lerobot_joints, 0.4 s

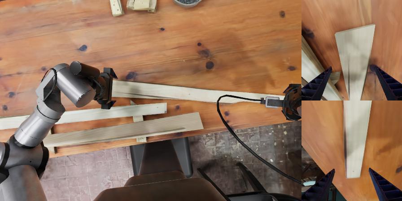R joints -59 -103 104 -101 -76 38 -142, 182 -586 45, -4 -21 -98, 98 -21 0, 77. L joints -44 44 -41 -98 64 87 -38, 346 126 48, -3 -15 -99, 98 -22 0, 97. Camera 292 -43 791, -2 3 -100, -15 -99 -3
{"right_j1.pos": -58.9, "right_j2.pos": -103.2, "right_j3.pos": 104.1, "right_j4.pos": -100.8, "right_j5.pos": -76.2, "right_j6.pos": 38.3, "right_j7.pos": -142.4, "right_grip.pos": 75, "left_j1.pos": -44.4, "left_j2.pos": 44.0, "left_j3.pos": -41.3, "left_j4.pos": -98.3, "left_j5.pos": 64.2, "left_j6.pos": 87.1, "left_j7.pos": -37.5, "left_grip.pos": 94}

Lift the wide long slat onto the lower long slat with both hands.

{"right_j1.pos": -57.9, "right_j2.pos": -101.6, "right_j3.pos": 104.8, "right_j4.pos": -98.1, "right_j5.pos": -77.0, "right_j6.pos": 36.5, "right_j7.pos": -143.4, "right_grip.pos": 74, "left_j1.pos": -44.6, "left_j2.pos": 42.6, "left_j3.pos": -42.3, "left_j4.pos": -96.0, "left_j5.pos": 63.1, "left_j6.pos": 85.9, "left_j7.pos": -36.7, "left_grip.pos": 95}
